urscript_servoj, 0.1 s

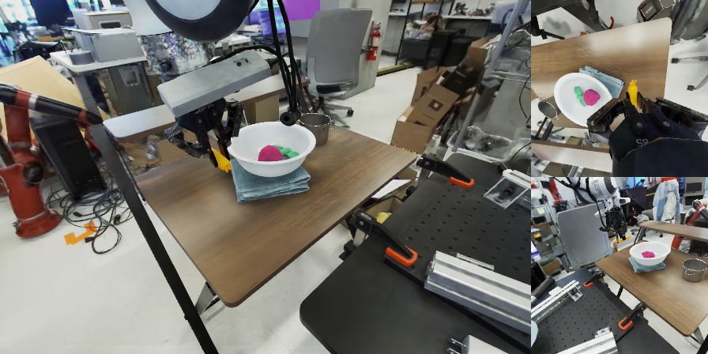R joints 23 35 5 -104 -19 134 45, 574 265 135, 2 -18 -98, 9 98 -18, 20. Camera 204 454 379, 63 -51 -58, -64 -77 -3
servoj([0.4066, 0.6125, 0.0793, -1.8092, -0.3239, 2.3422, 0.7913])
rq_move(197)

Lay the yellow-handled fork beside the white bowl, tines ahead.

servoj([0.4251, 0.7886, 0.0783, -1.6615, -0.3554, 2.3329, 0.7425])
rq_move(255)
